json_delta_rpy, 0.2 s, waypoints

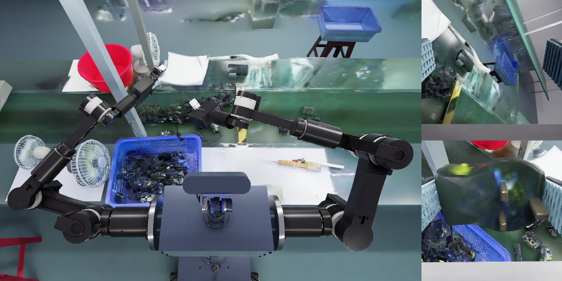R 451 121 479, 60 55 -58, 69 -72 3, 72. L 623 234 496, 88 -35 -30, 11 -47 87, 82. Camera -140 7 1266, 49 1 -87, 0 -100 -1

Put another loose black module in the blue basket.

{"right": {"position": {"x": 4.3, "y": 10.0, "z": -63.6}, "rotation": {"roll": -6.9, "pitch": 3.2, "yaw": 4.3}, "grip": 0.78}, "left": {"rotation": {"roll": -0.3, "pitch": -0.1, "yaw": -0.2}, "grip": 1.00}}
